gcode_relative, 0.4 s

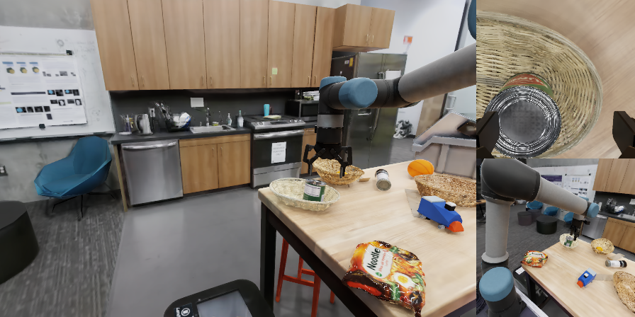R 561 -75 114, -9 7 -99, -74 -67 2, 85. Camera 76 510 399, 84 -45 -30, -48 -88 -2

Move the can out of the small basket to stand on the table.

G91 G1 X0.2 Y-0.1 Z0.5 A-0.2 B0.2 C0.0 S85.0
